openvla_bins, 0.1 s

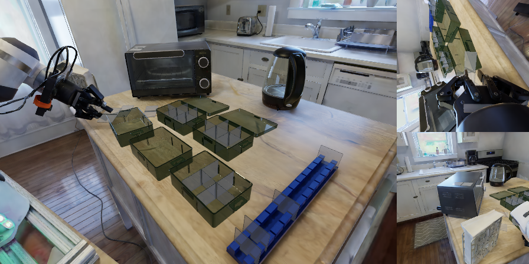R -326 -66 734, 82 49 31, -58 70 43, 36. Camera 384, -4 -84 -54

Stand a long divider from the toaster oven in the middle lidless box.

128 128 128 129 128 128 104
